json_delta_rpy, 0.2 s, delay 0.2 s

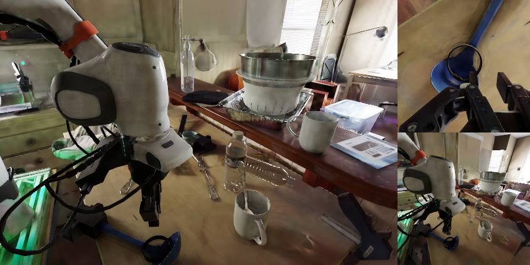R 364 -255 99, -1 0 -100, 36 93 0, 28. Camera 303 -600 474, 39 80 -45, 90 -43 1

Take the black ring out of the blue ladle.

{"arm": {"position": {"x": -0.4, "y": -0.2, "z": 0.0}}}
